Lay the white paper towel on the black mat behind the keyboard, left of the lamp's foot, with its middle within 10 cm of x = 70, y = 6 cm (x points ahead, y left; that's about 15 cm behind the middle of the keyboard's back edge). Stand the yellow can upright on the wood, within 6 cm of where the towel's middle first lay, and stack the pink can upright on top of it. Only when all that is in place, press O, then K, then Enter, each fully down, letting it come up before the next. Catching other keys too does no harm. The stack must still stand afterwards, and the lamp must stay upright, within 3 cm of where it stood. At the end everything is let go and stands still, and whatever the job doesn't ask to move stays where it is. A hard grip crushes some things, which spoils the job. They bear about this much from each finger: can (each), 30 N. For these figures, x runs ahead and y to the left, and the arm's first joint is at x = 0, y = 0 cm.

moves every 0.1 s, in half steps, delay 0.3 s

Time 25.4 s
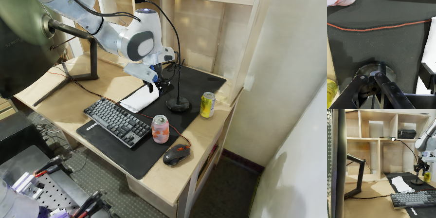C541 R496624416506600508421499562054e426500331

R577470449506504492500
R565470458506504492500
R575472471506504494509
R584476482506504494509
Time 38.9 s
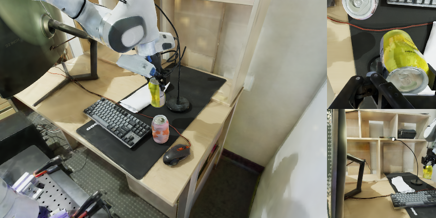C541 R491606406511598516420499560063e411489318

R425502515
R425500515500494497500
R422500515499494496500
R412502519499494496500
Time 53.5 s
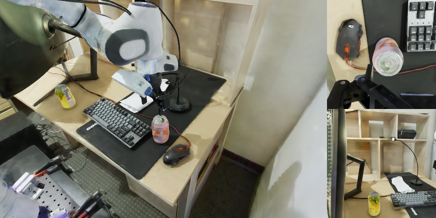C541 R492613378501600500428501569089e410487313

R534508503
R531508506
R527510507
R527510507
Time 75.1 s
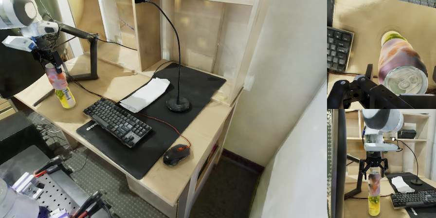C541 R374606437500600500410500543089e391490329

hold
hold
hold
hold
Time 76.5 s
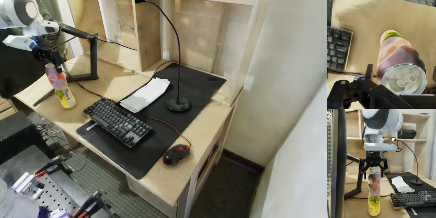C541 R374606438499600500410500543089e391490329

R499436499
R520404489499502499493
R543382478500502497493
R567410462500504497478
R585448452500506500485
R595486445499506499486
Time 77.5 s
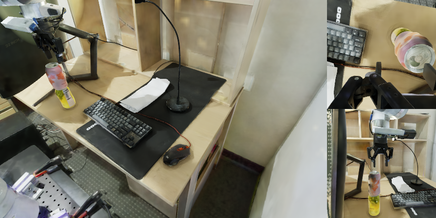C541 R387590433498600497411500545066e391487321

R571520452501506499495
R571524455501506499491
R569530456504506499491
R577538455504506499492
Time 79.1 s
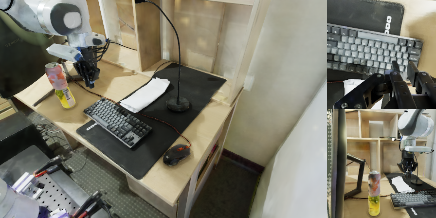C541 R425611412493599490415499553020e397486319

R565552472
R565558472501504496488
R565564472500504494488
R569570471500504494489
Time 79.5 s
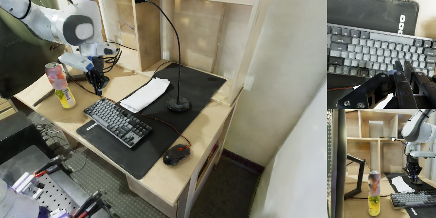C541 R434618408491599489417498555011e401488322

R557560475
R547564482
R537564486
R530564490
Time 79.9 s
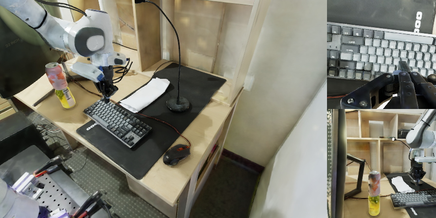C541 R442627404490599488418499558000e405490326

R526560489
R523546492
R518538493
R516532496
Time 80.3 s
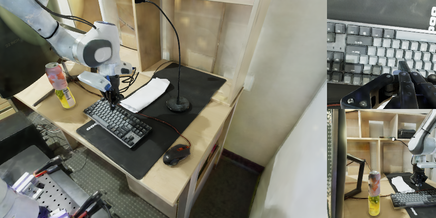C541 R445635403490599488419499558000e409492330

R514528497
R513526496
R513524496
R513524496
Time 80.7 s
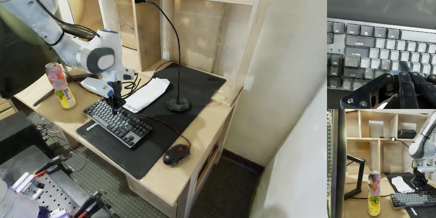C541 R446640402490599487418499558000e412494333

R513524496
R511520497
R511514497
R511508497
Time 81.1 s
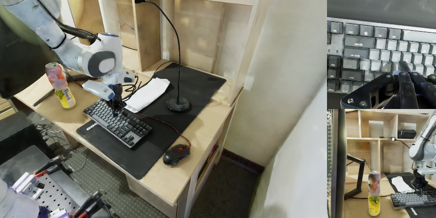C541 R446643402490599487418499558000e413495334

R513506499
R511504500
R508504497
R503504494
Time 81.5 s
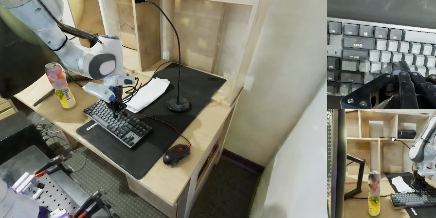C541 R446644402491599488418499557000e413496335

R499502496
R496500499
R496498501
R496496501
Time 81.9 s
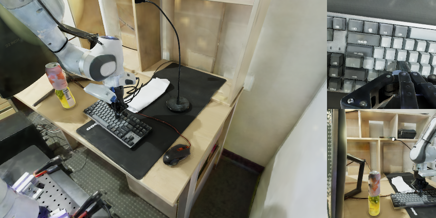C541 R448645402493599489418500557000e414496335

R499496501
hold
hold
hold
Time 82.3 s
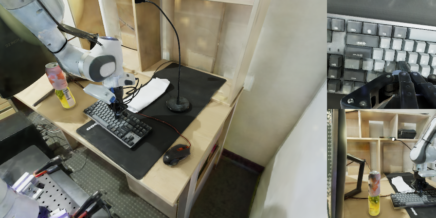C541 R447645402492599489418500557000e414496335

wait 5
R500502503
R500508506499500501500
R500512511
R500514511
R501520513
R503526511
R504532513
R504536513
R506538514
R506536514
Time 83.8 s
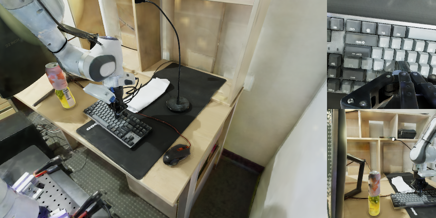C541 R447645402492599489418500557000e414497335

R506536514
R500500500
hold
hold
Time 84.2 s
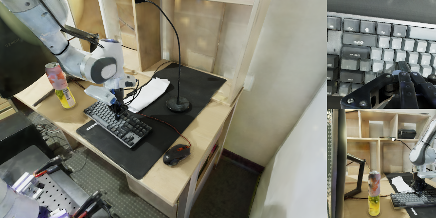C541 R448647403492599489418500557000e415497336

hold
R500488500
R500474500
R492478497
R482484493
R473494490
R468502487
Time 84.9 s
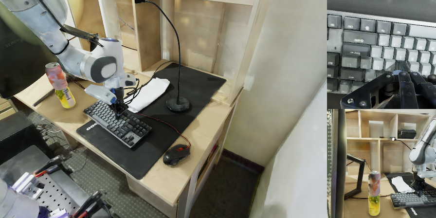C541 R448646403493599489418500557000e415497336

R468504487
R469504489
R470502490
R476500493
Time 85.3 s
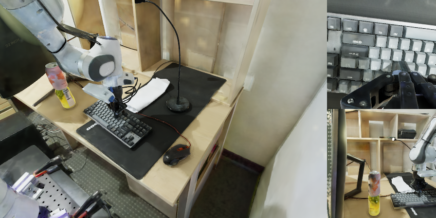C541 R446645402493599489418500557000e414496335

R482500496
R487498499
R490500499
R490500499
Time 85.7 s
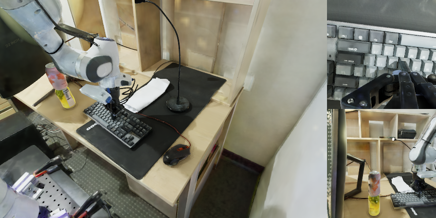C541 R443646401492599488418500557000e413496335

R490500499
R492500500
R494498500
hold
hold
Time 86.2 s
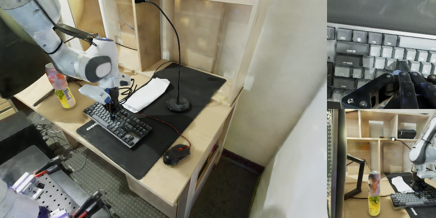C541 R442646401492599488418500557000e413496335

hold
hold
R501508501
R501514501
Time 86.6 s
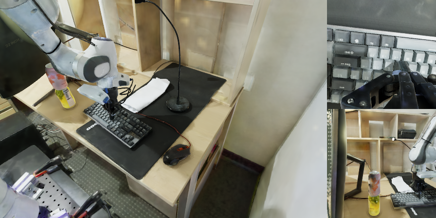C541 R442645401492599488418500558000e412495334

R501518501
R501522501
R503526506
R504530507
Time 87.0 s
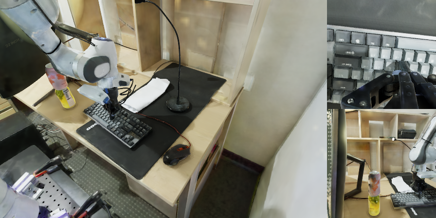C541 R442646401492599489418500558000e412495334

R504534510
R504536510
R504536510
R506536511
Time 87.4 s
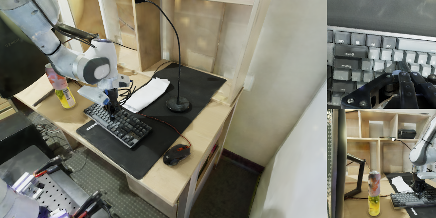C541 R442647401492599489419500558000e412496335

R500500500500500500500
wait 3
R500488500
R500476500
R523474480
R543476461
R555482445
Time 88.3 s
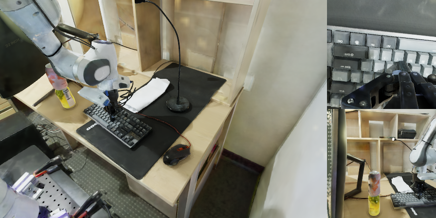C541 R442647401493599490419500558000e412496335

R547488451
R541496456
R533500465497496503500
R530502468497496503500
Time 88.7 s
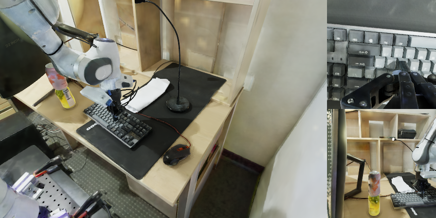C541 R449645397494599491420501560000e412494332

R527502470497494503500
R526502475499494504500
R523502477499494504500
R521502482
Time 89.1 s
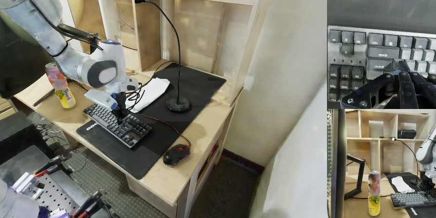C541 R453645392494599490420501560000e414494331

R520502483
R518504485
R516504485
R511504489
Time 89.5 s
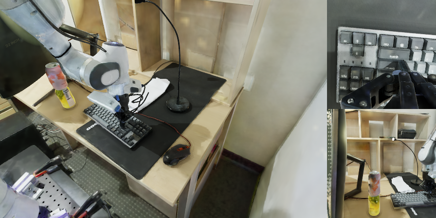C541 R456645390493599490420501559000e414494330

R509504492
R506502494
R504502496
R504502496
